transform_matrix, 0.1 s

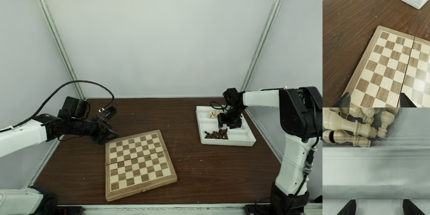R 407 -344 41, 25 -1 -97, -7 -100 -1, 61. L 268 215 162, 44 -60 -67, -80 -60 2, 60. Camera -177 6 656, 78 0 -63, -1 -100 -1
right matrix: 0.966 -0.069 0.250 0.407 -0.069 -0.998 -0.007 -0.344 0.250 -0.011 -0.968 0.041; gripper: 0.061
left matrix: 0.415 -0.796 0.440 0.268 -0.528 -0.604 -0.597 0.215 0.741 0.016 -0.671 0.162; gripper: 0.060

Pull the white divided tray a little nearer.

right matrix: 0.971 -0.076 0.227 0.401 -0.073 -0.997 -0.022 -0.346 0.228 0.004 -0.974 0.041; gripper: 0.060
